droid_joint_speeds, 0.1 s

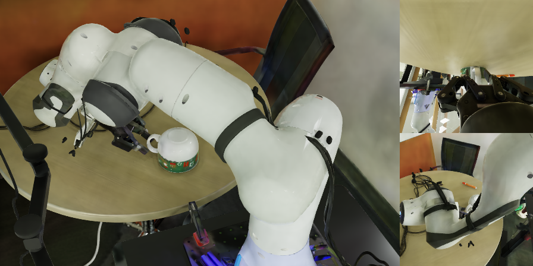R joints 42 72 -26 -68 -2 92 145, 532 122 37, -43 -65 -63, 84 -55 0, 50. Camera -430 318 936, 70 -26 -66, -34 -94 1

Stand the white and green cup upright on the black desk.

[0.01, -0.02, -0.01, -0.09, -0.01, 0.07, -0.01, 0.43]
